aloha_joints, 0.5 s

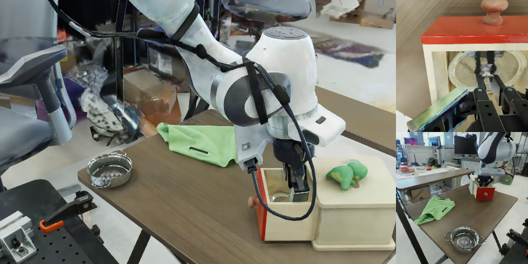R joints 7 46 -14 -102 11 155 24, 678 -83 52, 13 -8 -99, 56 83 0, 17. Camera 97 -582 649, 49 71 -51, 82 -57 0
[0.124, 0.810, -0.242, -1.773, 0.188, 2.711, 0.412, 0.19]

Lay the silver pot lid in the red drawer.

[0.147, 0.802, -0.261, -1.799, 0.186, 2.740, 0.431, 0.00]
